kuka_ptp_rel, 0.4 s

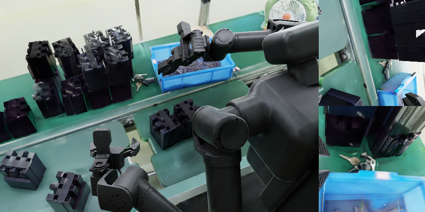R joints -71 -14 83 -86 -136 -1 -57, 533 155 155, 43 42 -80, -8 -87 -49, 21. L joints 35 9 61 -135 7 38 -74, 268 441 160, 76 -32 -57, -38 -92 2, 108. Camera -298 512 1031, 58 -24 -78, -39 -92 0

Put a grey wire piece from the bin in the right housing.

R: PTP_REL {A1 -8.19, A2 -2.90, A3 11.50, A4 8.19, A5 10.67, A6 18.15, A7 7.68}
R: GRIP(21.6)
